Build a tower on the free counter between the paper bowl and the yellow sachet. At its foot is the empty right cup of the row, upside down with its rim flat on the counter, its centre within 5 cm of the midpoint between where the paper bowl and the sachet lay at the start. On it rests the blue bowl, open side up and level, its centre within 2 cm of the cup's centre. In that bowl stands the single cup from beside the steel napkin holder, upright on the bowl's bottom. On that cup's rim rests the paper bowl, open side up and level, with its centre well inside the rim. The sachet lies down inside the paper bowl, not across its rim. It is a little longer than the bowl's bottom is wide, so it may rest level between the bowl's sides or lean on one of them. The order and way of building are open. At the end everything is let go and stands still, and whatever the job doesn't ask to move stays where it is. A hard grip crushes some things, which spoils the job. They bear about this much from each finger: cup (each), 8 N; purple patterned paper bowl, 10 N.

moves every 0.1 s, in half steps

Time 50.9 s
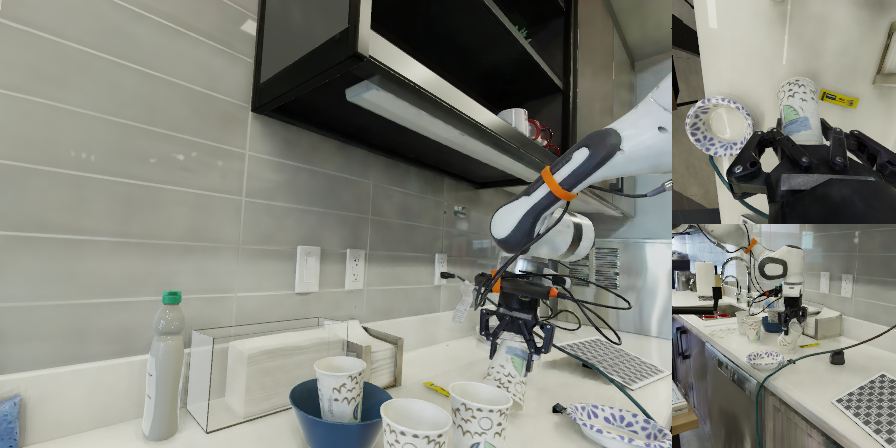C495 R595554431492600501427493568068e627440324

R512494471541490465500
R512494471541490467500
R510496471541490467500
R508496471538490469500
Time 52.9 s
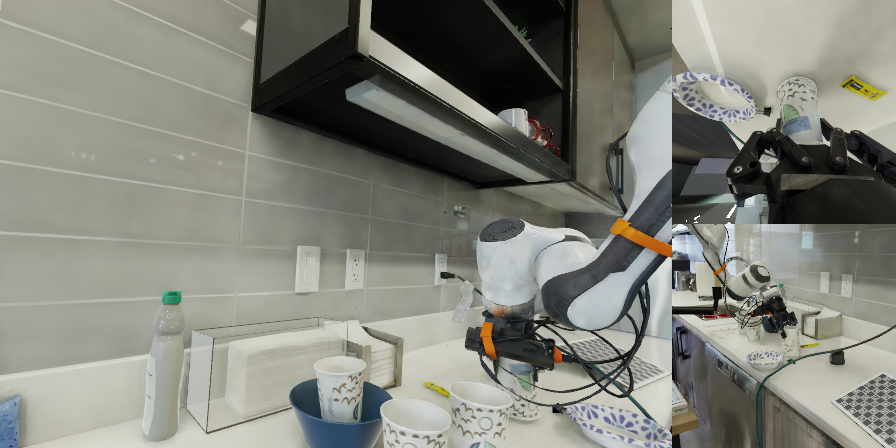C495 R598557430534581547418501558074e625438316

R494512483497496506519
R494512481497496504510
R496512481
R498508484
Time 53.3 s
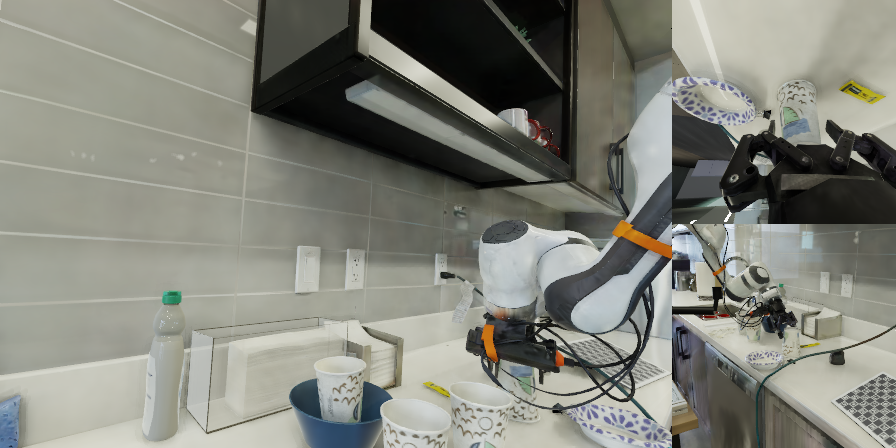C495 R597559429532582547418500557088e625438316

R499502490
R503496494
R502492498
R502492498
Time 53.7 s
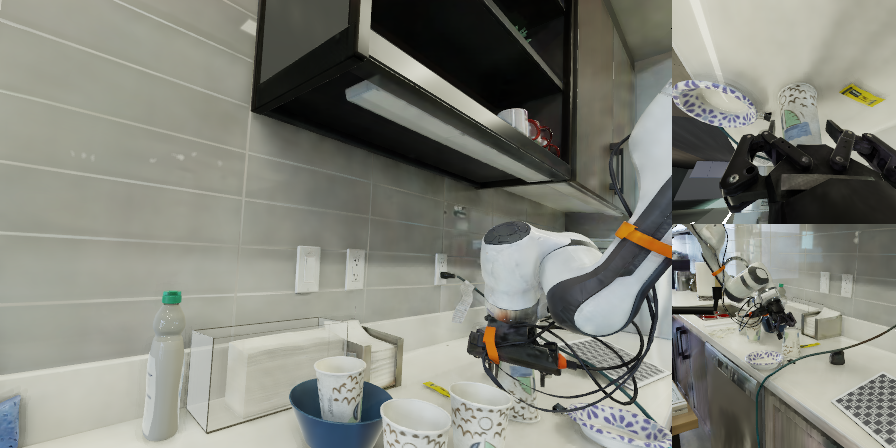C495 R597559428532582547417500556088e625438316

R502494498
hold
hold
hold
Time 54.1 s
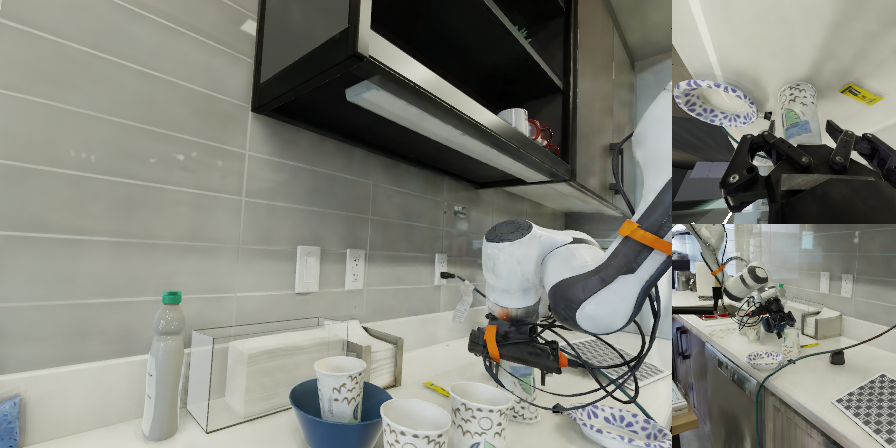C495 R598559428531582547417499556088e626437315

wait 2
R498478498
R495454493
R489422490496494499462
R484398484492490499462
R476410487484478500464
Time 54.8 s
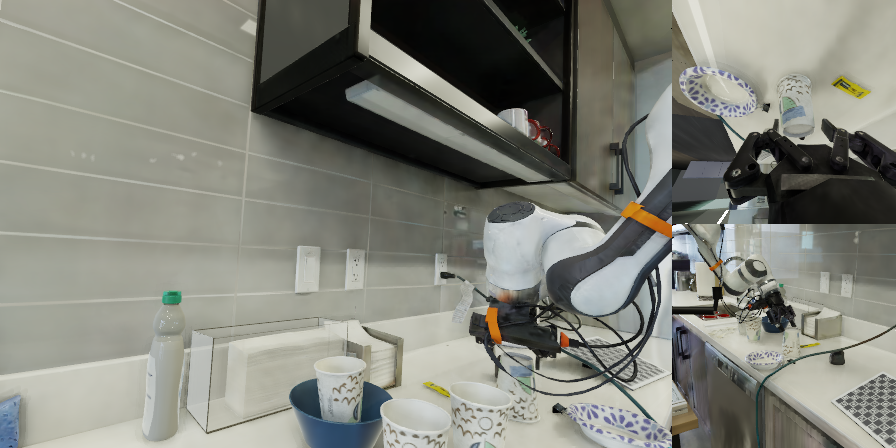C495 R596549428529583548415499552072e629436311

R469434494478470499474
R467466504474462499483
R466488514472460496492
R463502523472458496500
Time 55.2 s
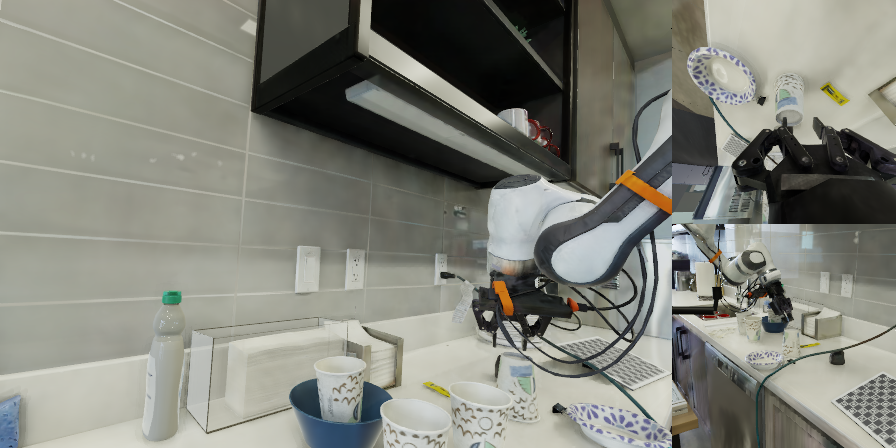C495 R592542427520588543406504535050e632434307

R459508533472456498500
R454518542472454498500
R449526550472454498500
R446536557472454498500
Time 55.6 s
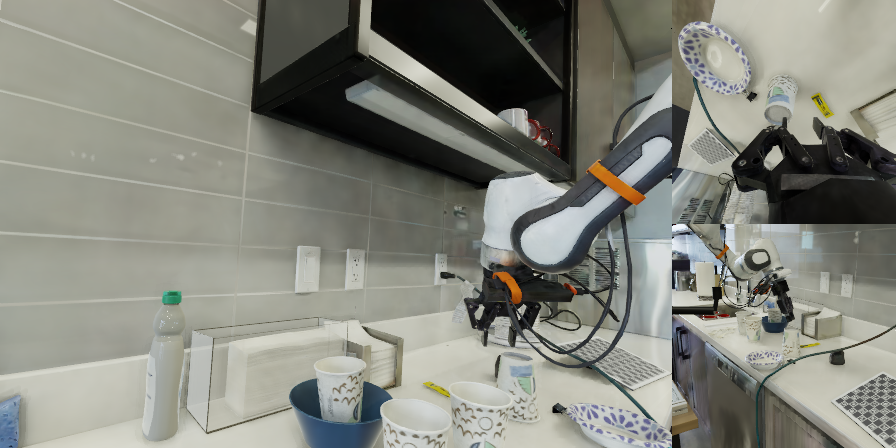C495 R587543430511593535401508510050e629435310

R445542561472456498500
R445550563470456498500
R441554565470456498500
R439556562468456498500
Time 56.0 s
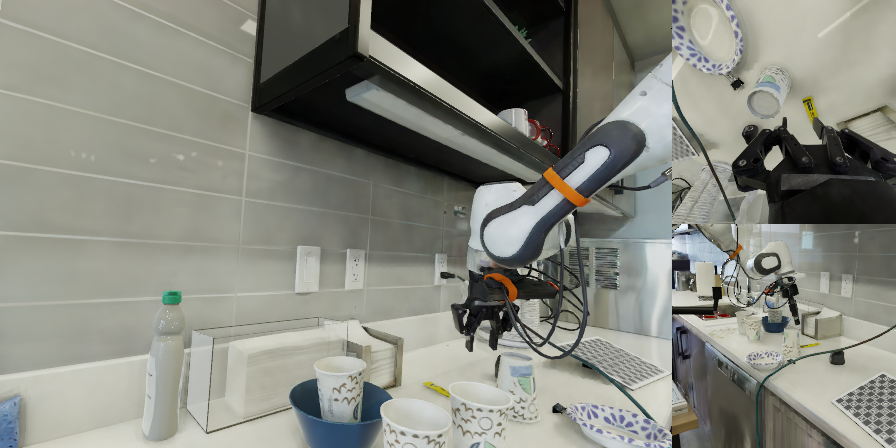C495 R581547436505597526401509486050e623439319

R437556562468456500500
R449544548476468501500
R452542544478470501500
R456540539478472501500
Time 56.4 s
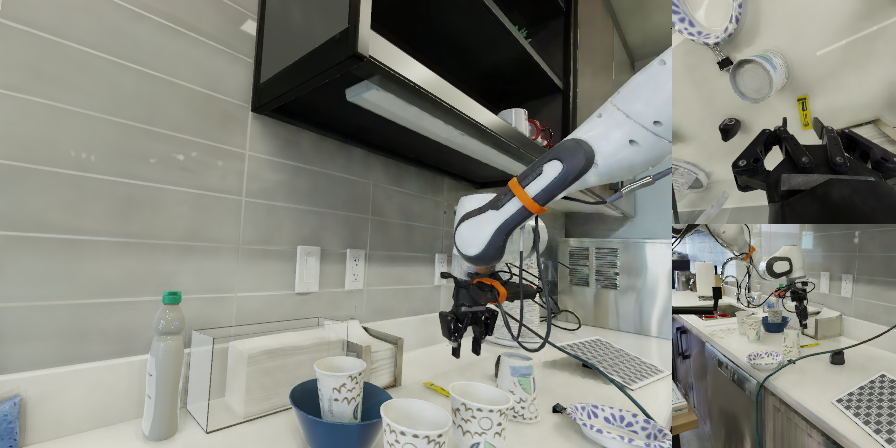C495 R576553442503599516406508467050e619445329

R457536533477472503500
R460534531477476503500
R462532529479478503500
R464530525481482504500
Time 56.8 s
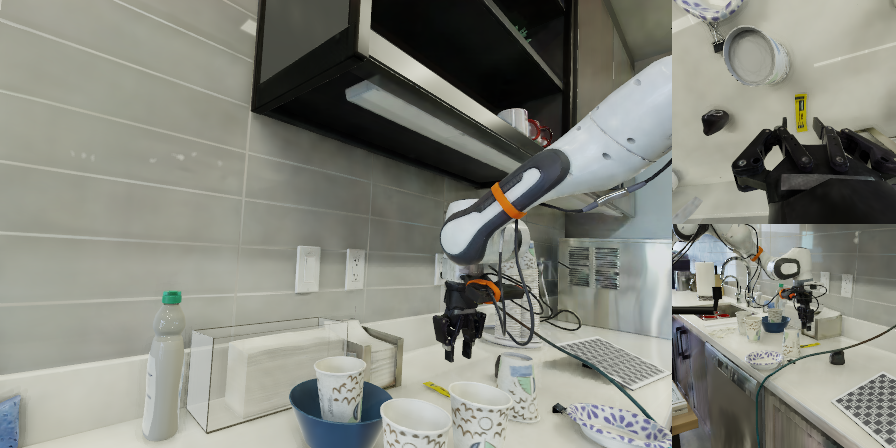C495 R573556445502600509411506455050e616450335

R465528522483484504500
R469526518485488504500
R470524516485488504500
R470524514483488506500
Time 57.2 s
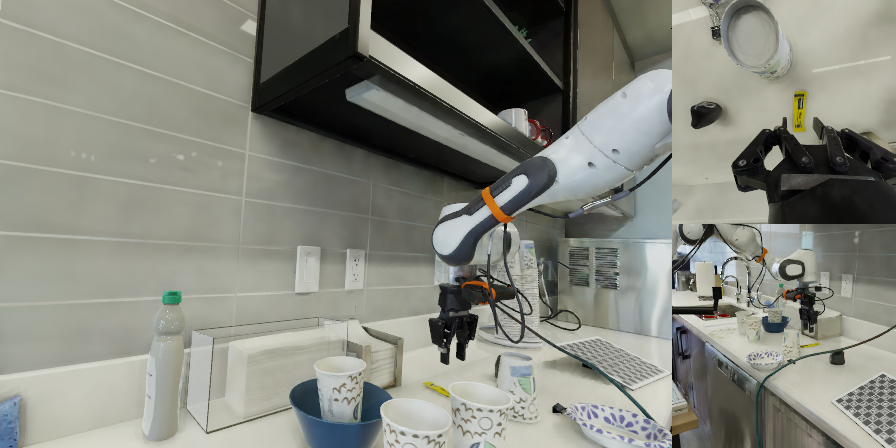C495 R571558447503600505415505448050e615453339

R472522512485490506500
R476520511487494506500
R479518509489496505500
R481514506491498505500
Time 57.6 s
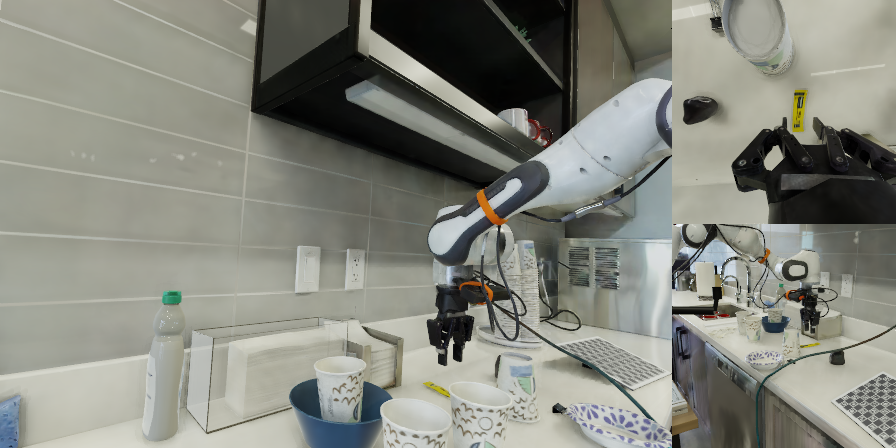C495 R570559448502600503417504445050e614455341

R481512504491500505500
R482512502491502505500
R485512504493502505500
R489510505
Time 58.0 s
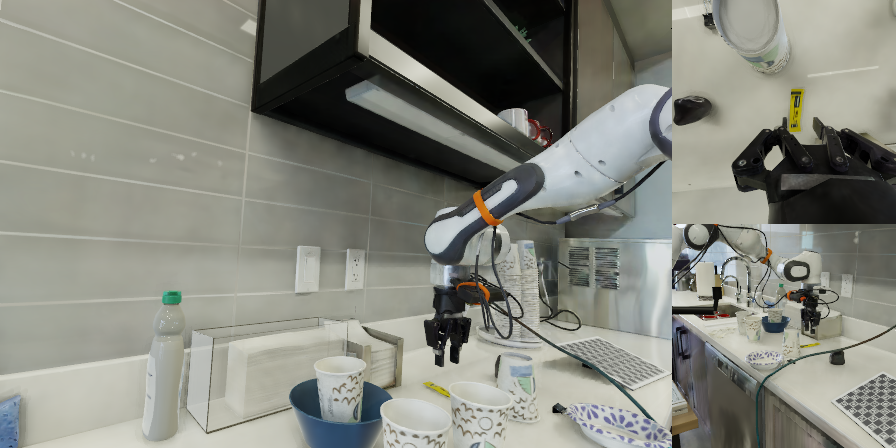C495 R568560448501600500417500445050e614457343

R496506503
hold
hold
R500496498
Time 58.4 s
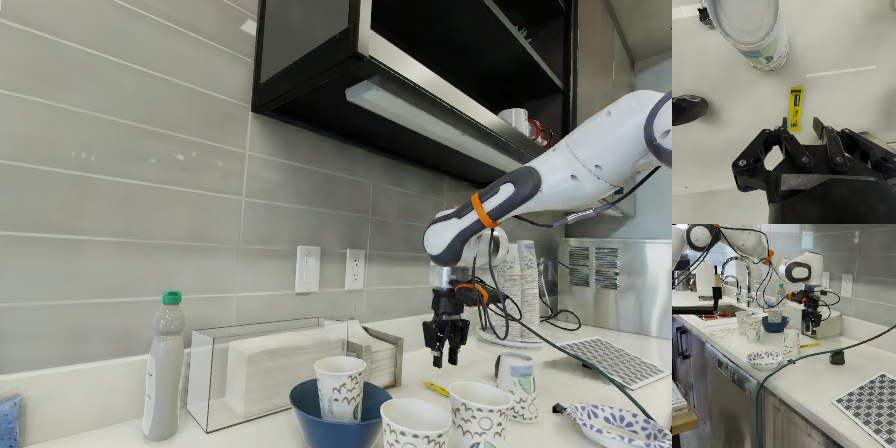C495 R568561449500600499417499445050e614458344

R501496496
R503498496
R503498496
R503498496
R503498496
R503498496
R503498496
R503522496
R500546498
R500574498
R497594504
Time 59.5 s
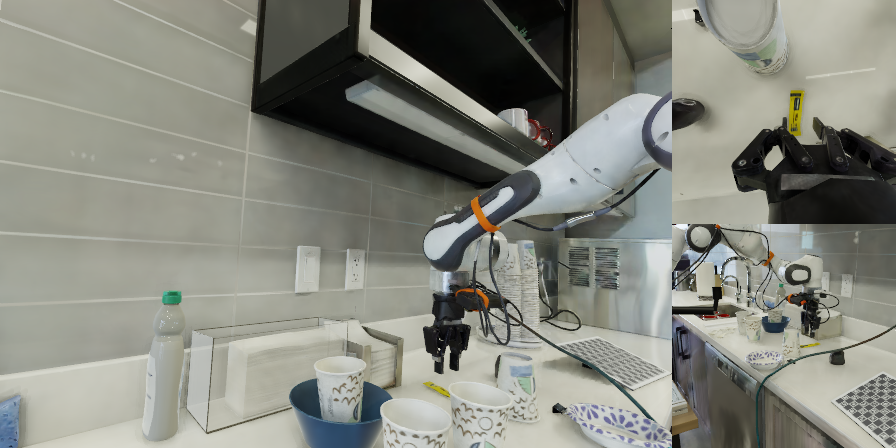C495 R568565447501600497417499445050e613459345

R495592509
R494580511
R492550511
R492528511506500503500
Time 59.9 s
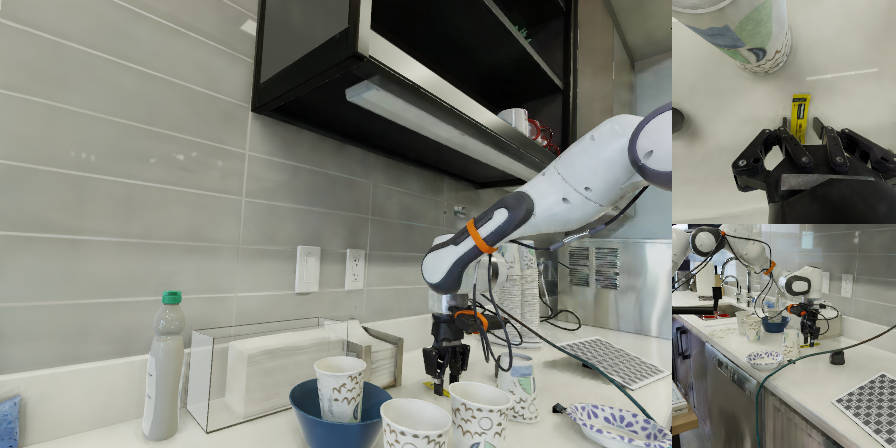C495 R568576447501600497417499445050e612463348

R492512511506500503460
R492506511506500503460
R494506511506500503460
R495506509506500503462
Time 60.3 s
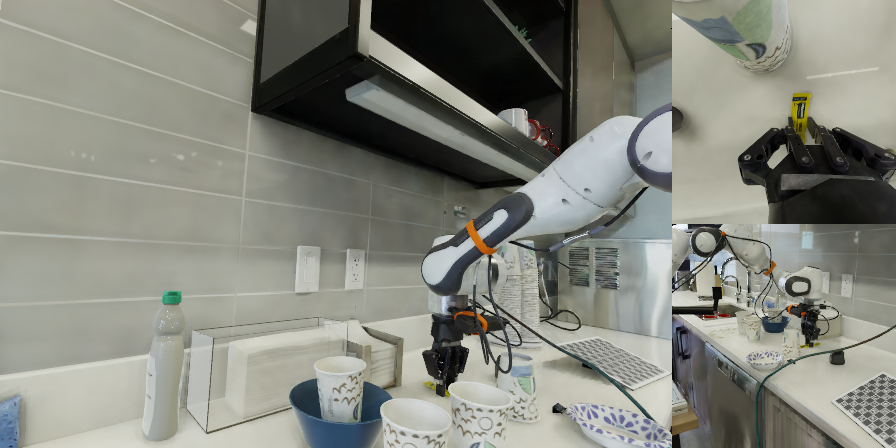C495 R568576448500600498416499445030e612463348

R495508505504500501470
R497508504502500500471
R498508500502500500472
R498508500500500500473
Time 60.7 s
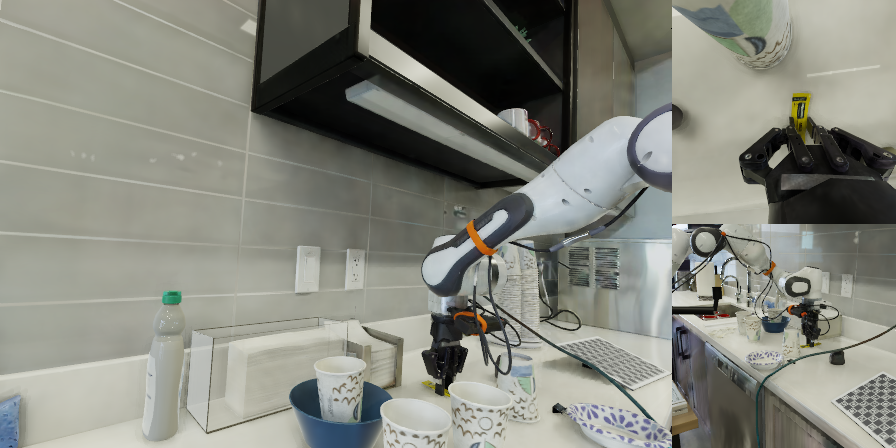C495 R567576449500600499416499445027e612463348

R500508498500500500474
R500508498
R500508498
R500508498
R500508498
R500488498
R500470498
R500444498
R500418498
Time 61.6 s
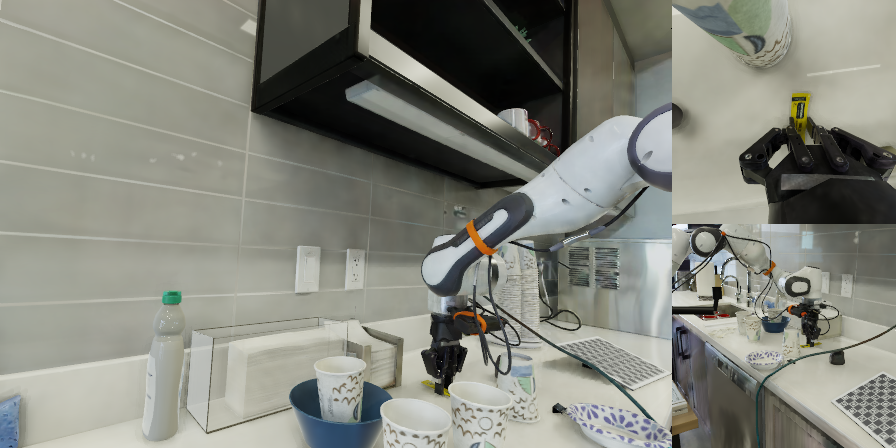C495 R567575449499600500417499445027e612462347

R503406496
R505402495
R505422493
R505446493
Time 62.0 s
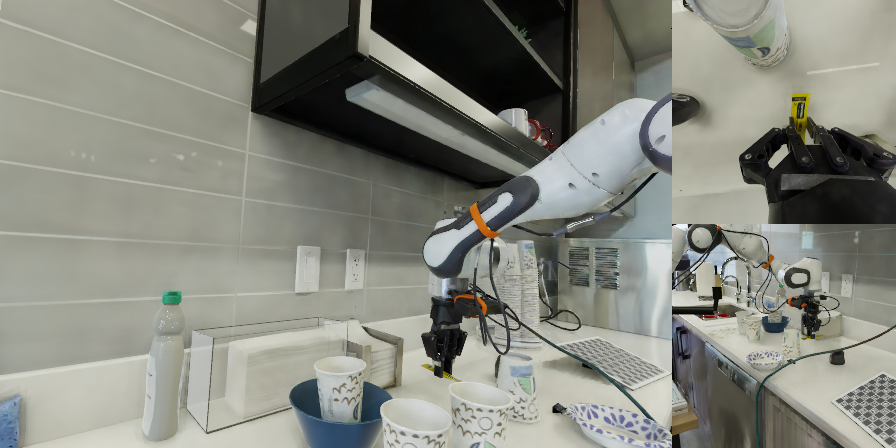C495 R567565450499600501417500445027e613459345

R505464493
R505474493
R505476493
R505476495
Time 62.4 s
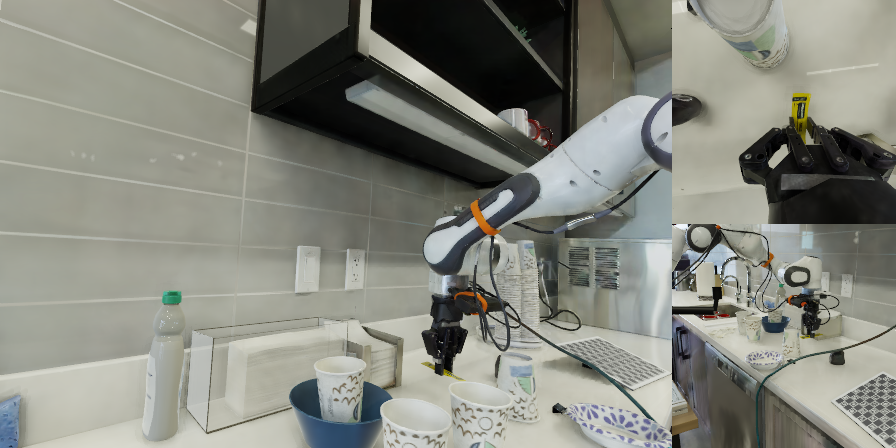C495 R567564449499600500417499445027e613459345

R504476497
R504478499
R504486499
R504496499
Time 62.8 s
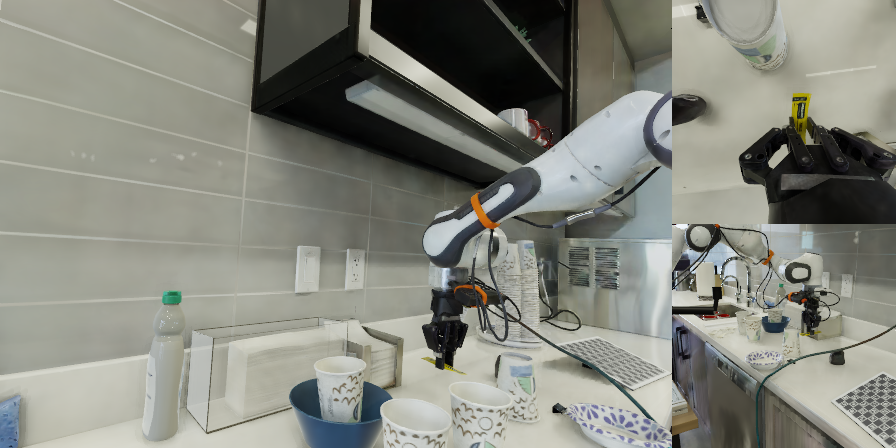C495 R567561449500600499417499445027e613458344

hold
R502506500
R500506500
R500506500
R500506500
R500506500
R500506500
R500504500
hold
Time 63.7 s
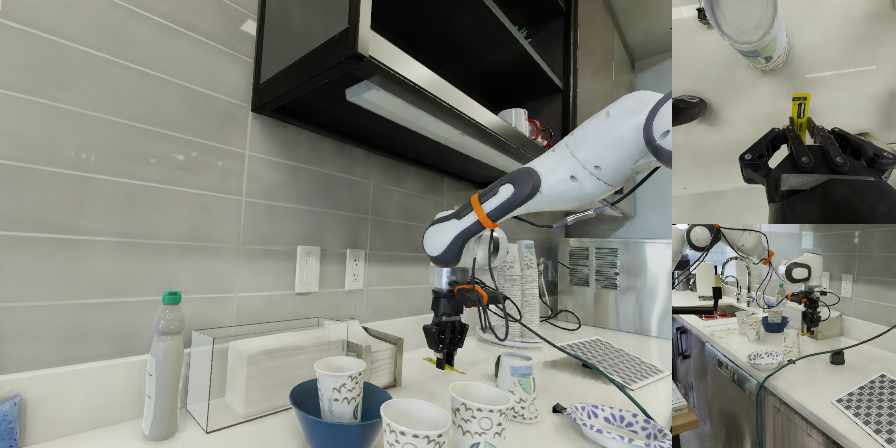C495 R567562448500600499417499445027e614458344

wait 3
R515480506
R531460512
R556428516
R579398515
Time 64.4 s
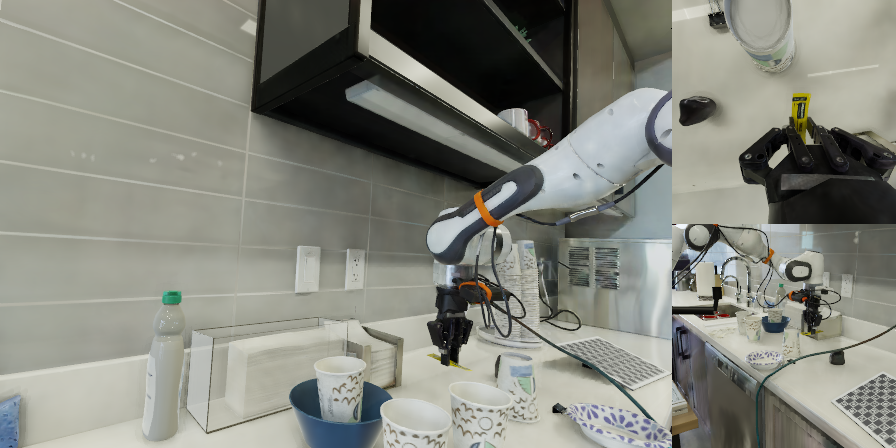C495 R572558450501600500416500446027e615457343

R601380499
R613376485
R606398464
R594426444
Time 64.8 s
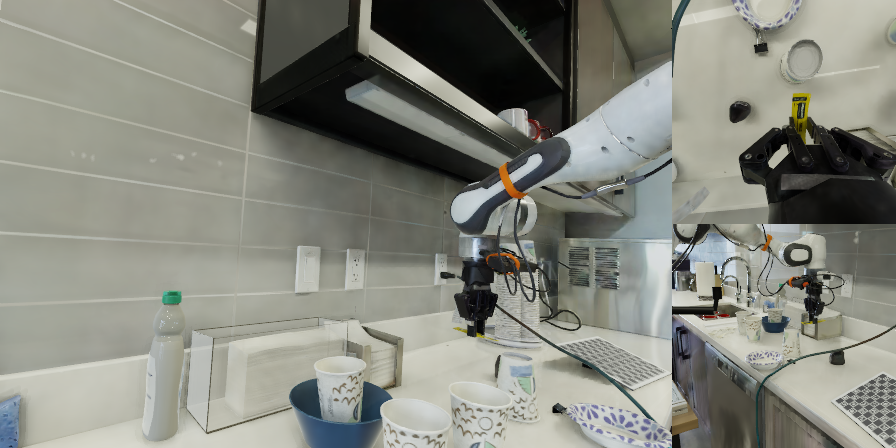C495 R588542451501600500416501446027e621451338

R582450430
R557470435
R554480429
R557484423
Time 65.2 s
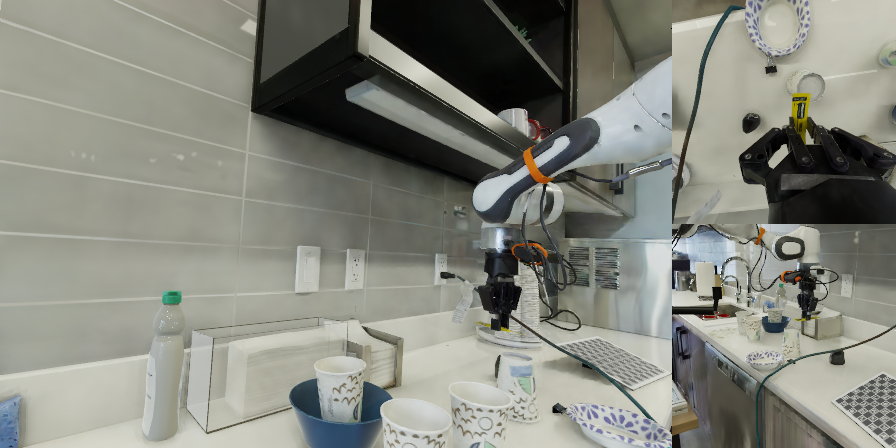C495 R597537444501600499416500446027e626444331

R563486418
R553486432
R555492433504496503490
R556498431506496503490
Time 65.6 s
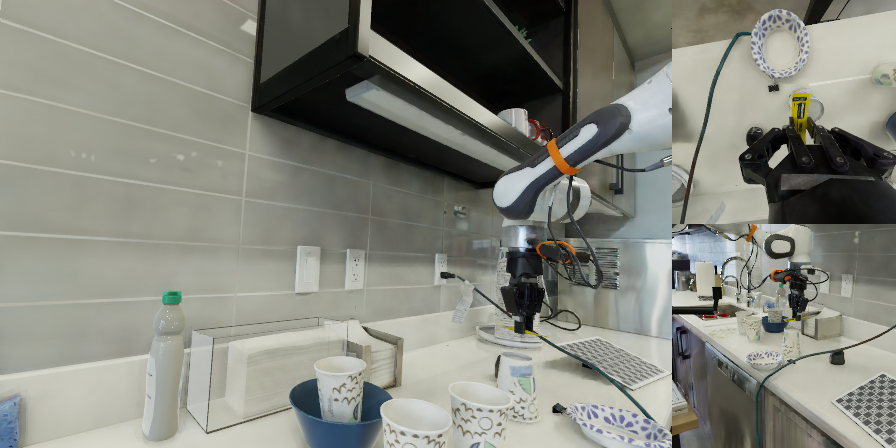C495 R606537435501600497416499446027e630440323

R563504424506496501490
R553502436506496501490
R555510437506496501490
R557516437508496499490
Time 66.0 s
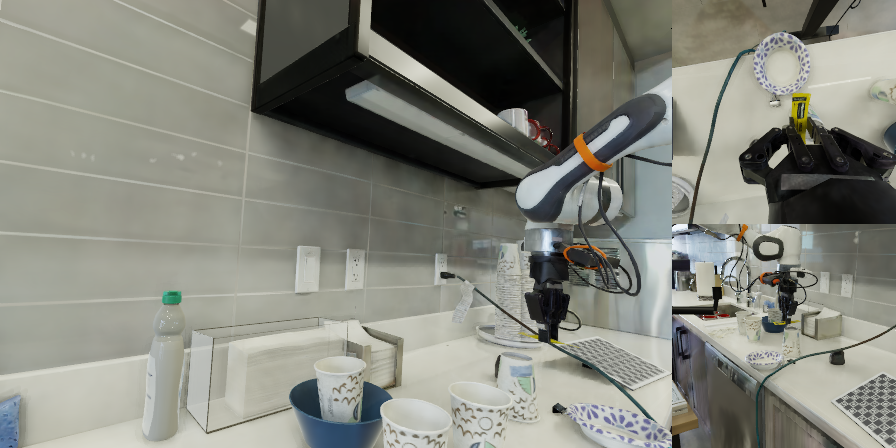C495 R613539425500600496415498447027e633436315

R565526434508494499490
R554520447506494499490
R555530451506494497490
R552540455508494497490
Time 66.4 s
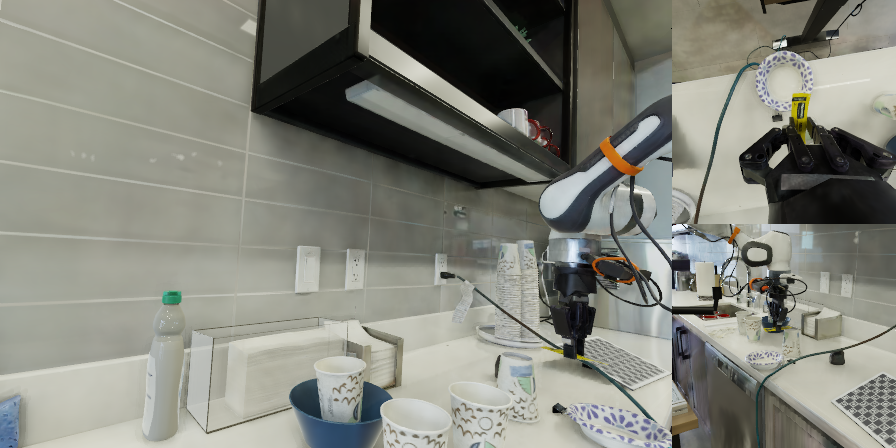C495 R620544417499600496415497447027e636434309

R556552455508494497490
R547542464506494497490
R547546466506494497490
R545550468506494497490
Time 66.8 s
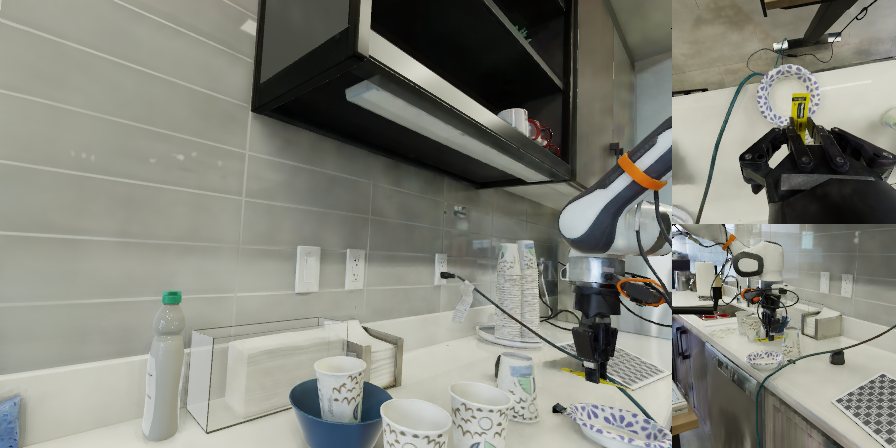C495 R627553412498600496415496447027e638434307

R545556468508494497490
R540558475506494497490
R530554484506494497490
R521540495506494497490
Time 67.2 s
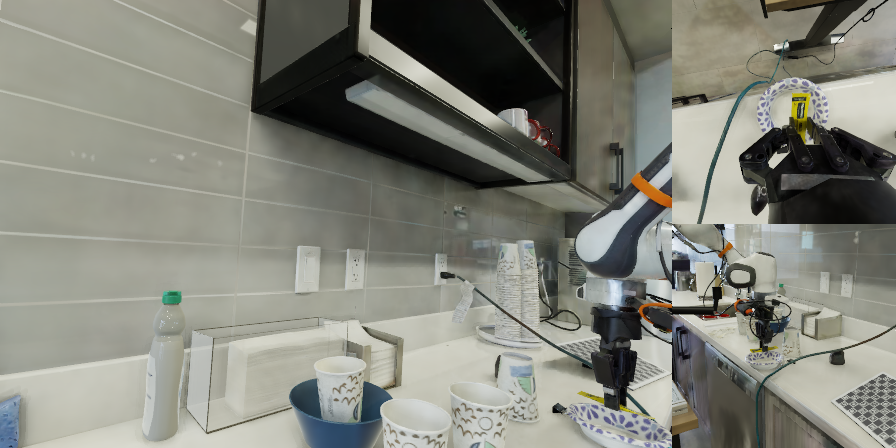C495 R631562407498600496415497447027e638434307

R514536504506494497490
R509532509506494497490
R508530513506494497490
R506524513504496497490
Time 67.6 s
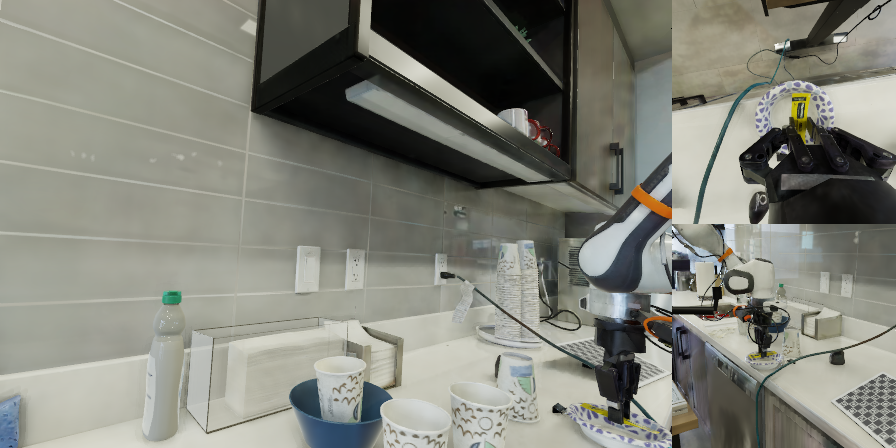C495 R632567406499600497415498447027e638435309

R506520513504496497490
R506518513504496497490
R504518513504496499490
R504520513504496499490
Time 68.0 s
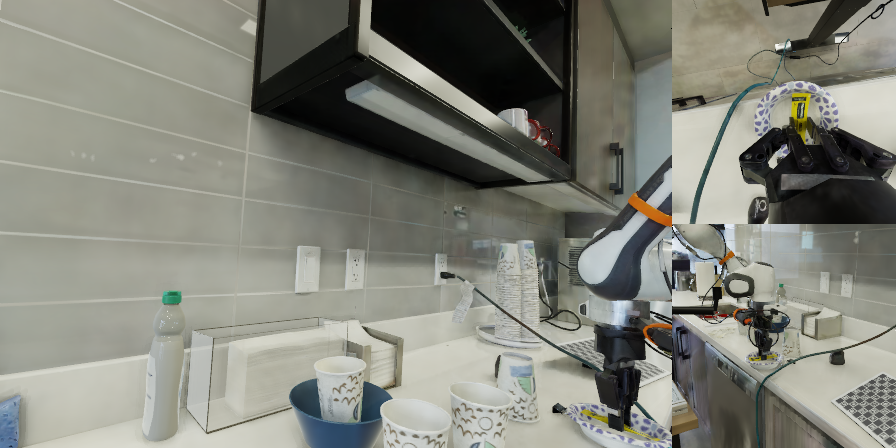C495 R632569406500600497415498447027e637435311

R502518512504496499490
R502512512506496499490
R502506512506496499490
R501502510506496499514
